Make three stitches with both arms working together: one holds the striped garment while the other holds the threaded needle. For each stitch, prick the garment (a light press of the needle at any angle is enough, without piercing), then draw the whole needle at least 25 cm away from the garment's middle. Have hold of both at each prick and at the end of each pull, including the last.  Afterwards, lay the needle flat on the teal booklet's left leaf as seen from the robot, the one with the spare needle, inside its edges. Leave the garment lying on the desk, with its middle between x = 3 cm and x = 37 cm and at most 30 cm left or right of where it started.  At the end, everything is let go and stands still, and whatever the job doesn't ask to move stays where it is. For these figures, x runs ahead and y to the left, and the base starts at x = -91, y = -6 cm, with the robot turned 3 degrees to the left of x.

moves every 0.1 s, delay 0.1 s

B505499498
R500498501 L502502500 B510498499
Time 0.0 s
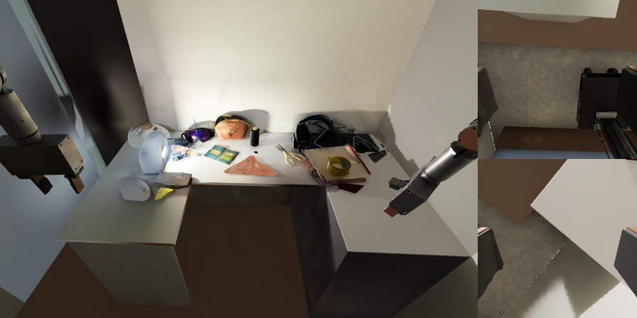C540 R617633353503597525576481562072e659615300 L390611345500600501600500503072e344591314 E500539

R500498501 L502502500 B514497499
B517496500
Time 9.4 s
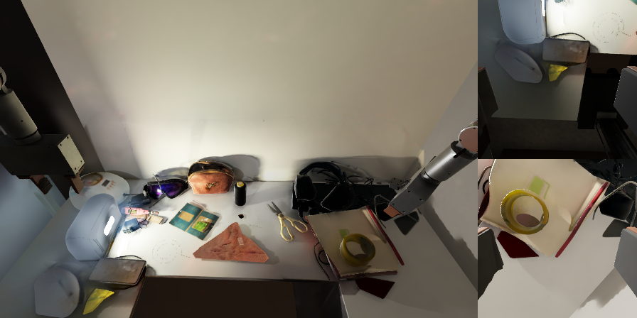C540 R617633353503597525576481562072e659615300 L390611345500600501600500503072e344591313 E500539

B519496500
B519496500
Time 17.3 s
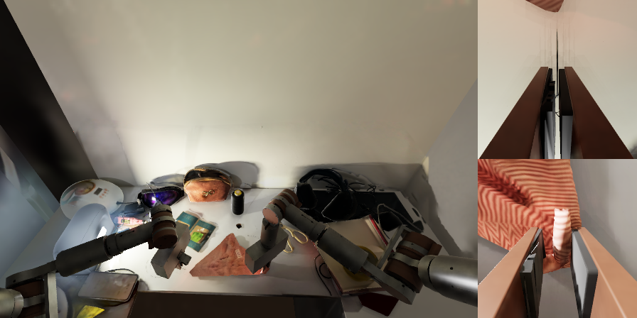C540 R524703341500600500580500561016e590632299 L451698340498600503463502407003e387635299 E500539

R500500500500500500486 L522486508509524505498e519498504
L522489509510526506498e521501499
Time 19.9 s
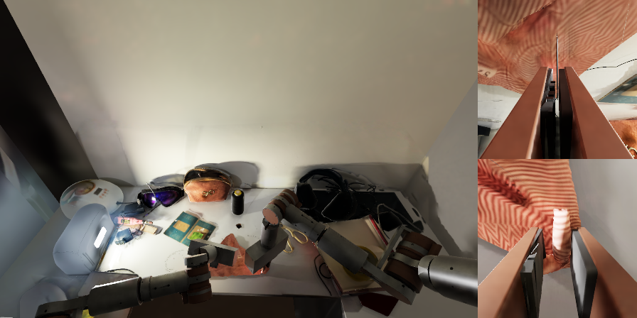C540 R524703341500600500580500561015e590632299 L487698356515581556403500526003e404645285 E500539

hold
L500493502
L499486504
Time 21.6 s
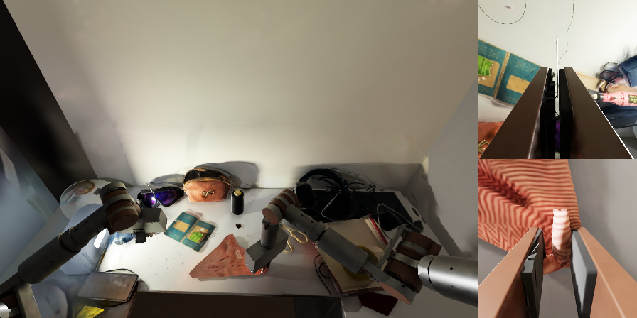C540 R524703341500600500580500561015e590632299 L426674355498597526400499495003e377639291 E500539

L525507500503503499498
L534510500505504499498
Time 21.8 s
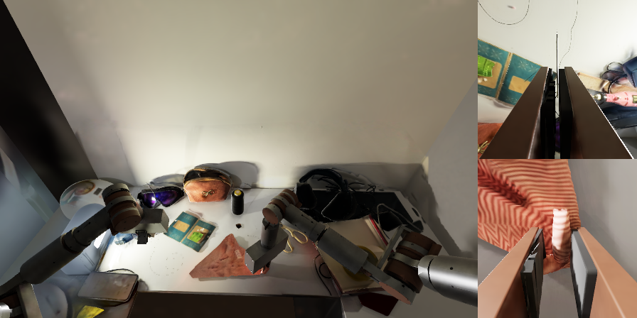C540 R524703341500600500580500561015e590632299 L432675356500596528400500498003e379640291 E500539

L546513499508507499498e513501501
L556514500511509499498e515501503
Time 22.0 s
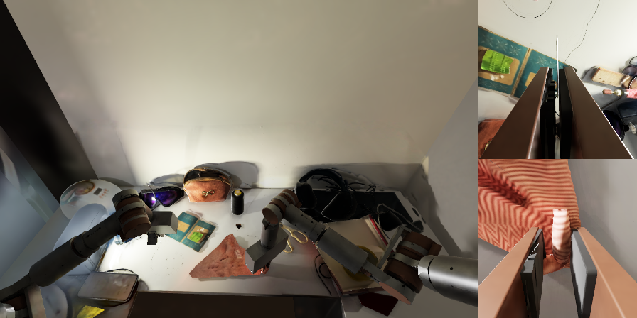C540 R524703341500600500580500561015e590632299 L442678356502594534400501502003e382641291 E500539

L559515499512511499498
L559514499512511499498
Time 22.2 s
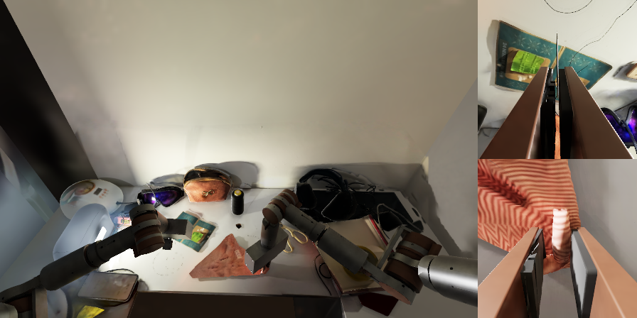C540 R524703341500600500580500561015e590632299 L455681357506590543401501511003e386641291 E500539

L559517498511510499498
L559519497510510499498
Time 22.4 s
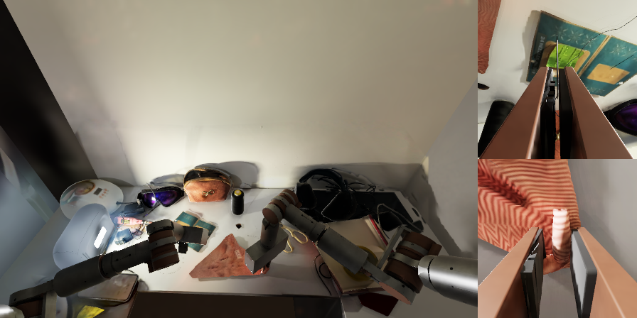C540 R524703341500600500580500561015e590632299 L467685357510586550402501518003e392642290 E500539

L549522496507507500498
L538523496504504500498e531509479
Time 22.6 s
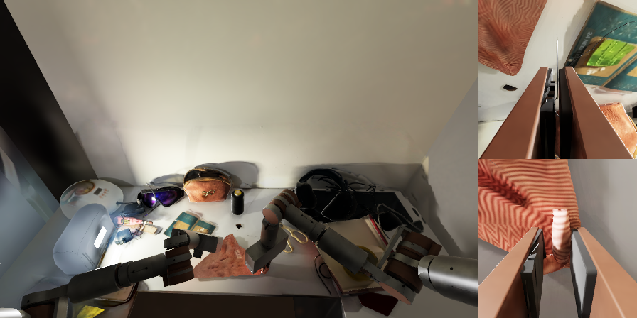C540 R524703341500600500580500561015e590632299 L478689357513583554403500524003e398644288 E500539

L522520496e523511476
L510519494
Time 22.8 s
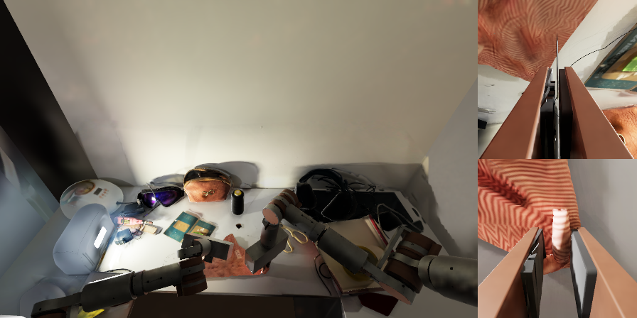C540 R524703341500600500580500561015e590632299 L485694356515582555403500526003e403645284 E500539

L503512498
L500507500
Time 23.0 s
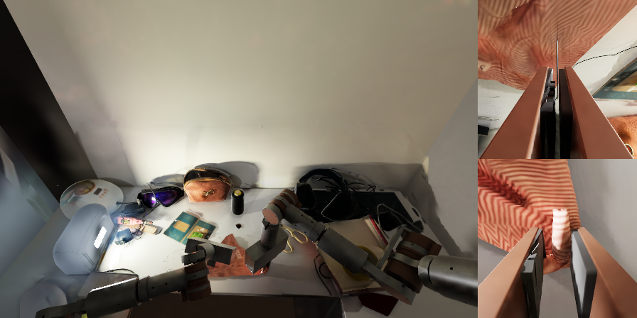C540 R524703341500600500580500561015e590632299 L485697355514582555403499526003e404646282 E500539

L500503500e506505486
L500503500e507506484
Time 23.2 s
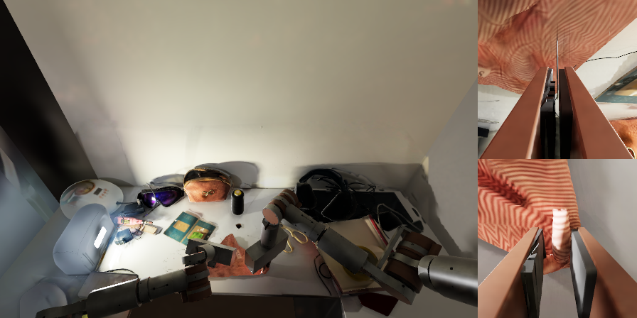C540 R524703341500600500580500561015e590632299 L485698356514582556403499526003e405647280 E500539

L500503499
hold
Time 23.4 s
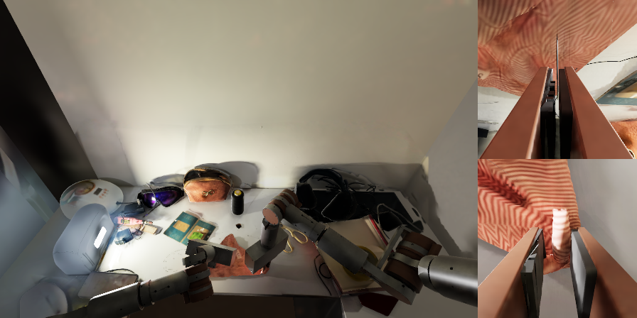C540 R524703341500600500580500561015e590632299 L485698355514582555403500525003e406648279 E500539

hold
hold
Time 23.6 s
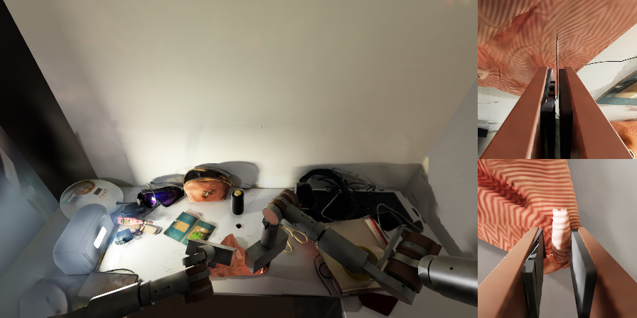C540 R524703341500600500580500561015e590632299 L485698355514582555403500525003e407648278 E500539

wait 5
L500494502
L500487504
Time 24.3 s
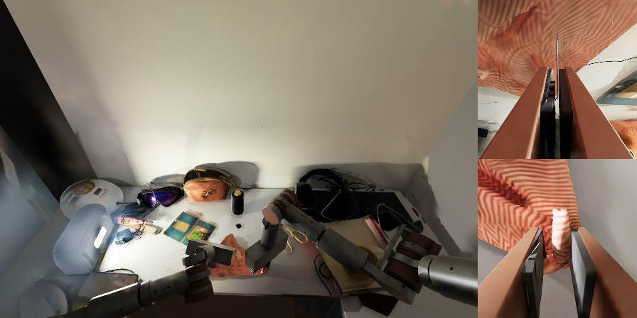C540 R524703341500600500580500561015e590632299 L485698355514582555403499525003e407648279 E500539

L488477507499499500498
L476469508498498500498
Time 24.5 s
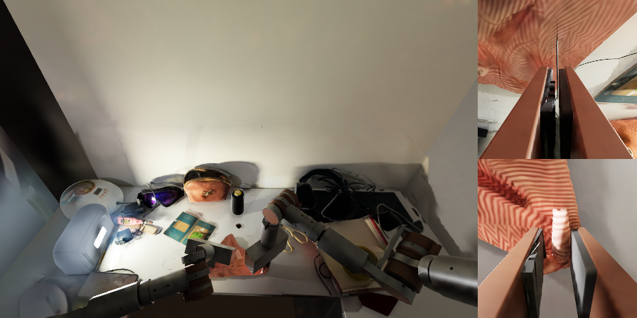C540 R524703341500600500580500561010e589632299 L483694356514583554403500525003e405647279 E500539

R500499500500500500491 L458471506494494500498
R500499500500500500491 L446475502491491501498
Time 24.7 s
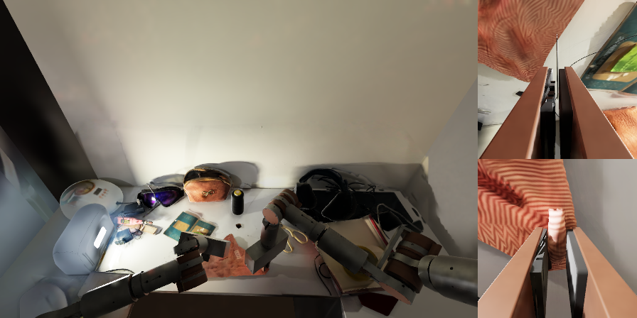C540 R524703341500600500580500561010e589632299 L474688357511585551402500521003e402647281 E500539

R500499500500500500491 L440480501489490501498
L439482500489490500498e468491516
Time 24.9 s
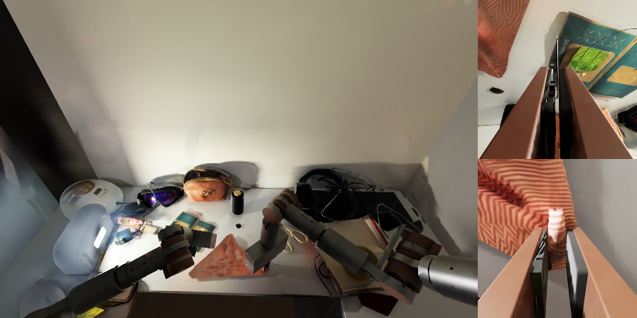C540 R524703341500600500580500561010e590632299 L461684356507590544401501514003e396646283 E500539

L437484499489489501498e465489518
L436484500489489502498
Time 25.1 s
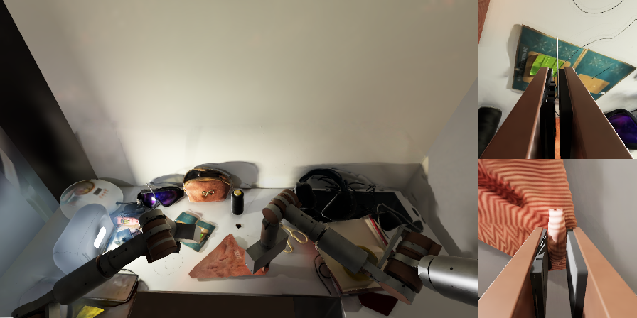C540 R524703341500600500580500561010e590632299 L447680355503593536400501506003e390644286 E500539

L448485500491492501498
L455485501494494500498
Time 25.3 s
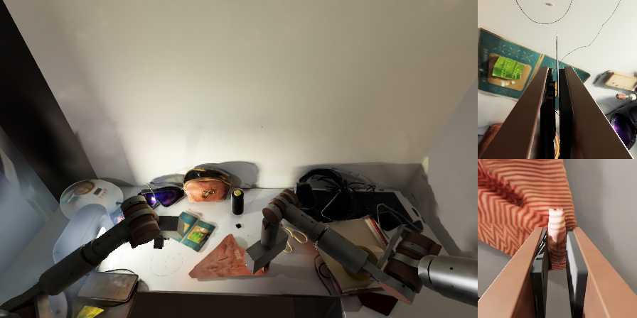C540 R524703341500600500580500561010e590632299 L436677355500596529400500499003e385643288 E500539

L470489501497496500498e478492507
L482493501498498501498e484492507
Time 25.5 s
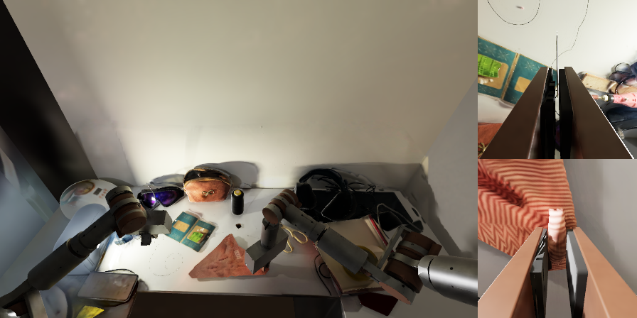C540 R524703341500600500580500561010e590632299 L428675355499597526400500496003e380641289 E500539

L496498501500500501498
L510503501
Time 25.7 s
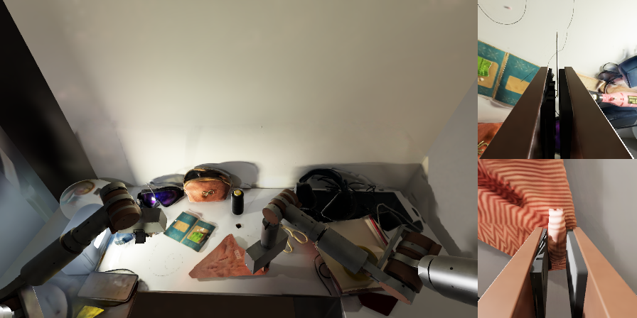C540 R524703341500600500580500561010e590632299 L427674355498597526400499496003e379641290 E500539

L524507500503503499498
L535510500505505499498
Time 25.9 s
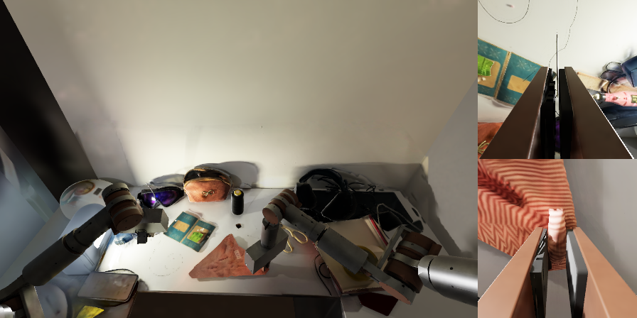C540 R524703341500600500580500561010e590632299 L431675356499596528400500497003e381641290 E500539

L546513499508507499498
L554514499510509499498
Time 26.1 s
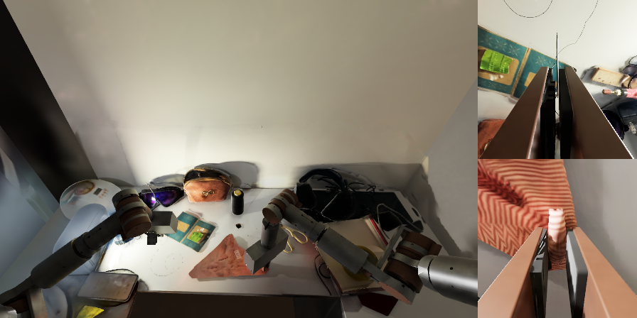C540 R524703341500600500580500561010e590632299 L441678357502594534400501502003e385642289 E500539

L557515498511511499498e514501501
L560515499513511499498e514501500
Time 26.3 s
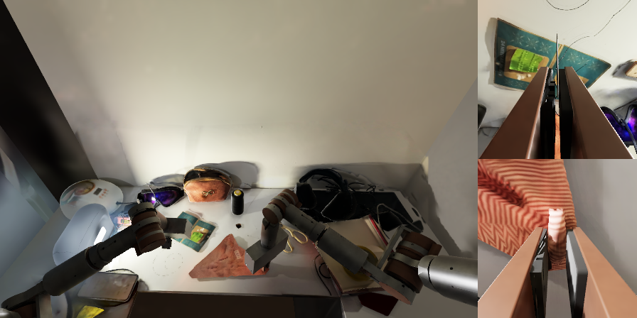C540 R524703341500600500580500561010e590632299 L454681357506591542401502510003e388643288 E500539

L558516498512511499498
L557519497510510499498
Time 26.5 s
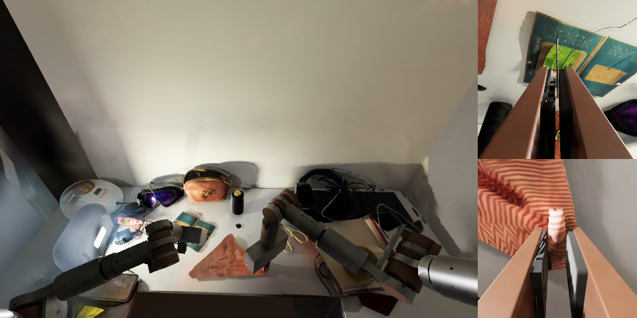C540 R524703341500600500580500561010e590632299 L466684357510586550402501519003e392644288 E500539

L546522496507506500498
L537524496504504500498e528508482
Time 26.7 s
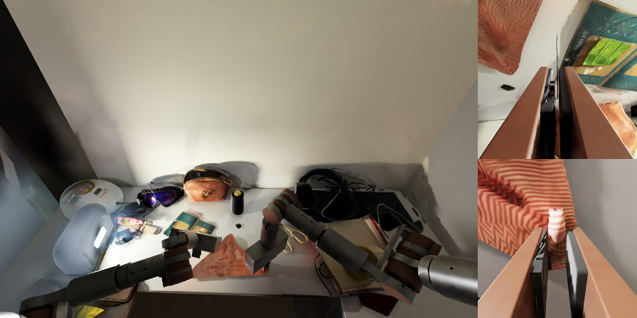C540 R524703341500600500580500561010e590632299 L477689357513583555403499524003e398645286 E500539

L521522496e521509479
L509519495
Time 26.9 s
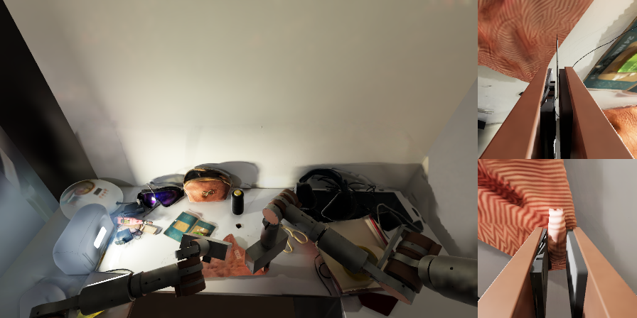C540 R524703341500600500580500561010e589632299 L483694356515582556403500526003e402646283 E500539

L503512497
L501506499
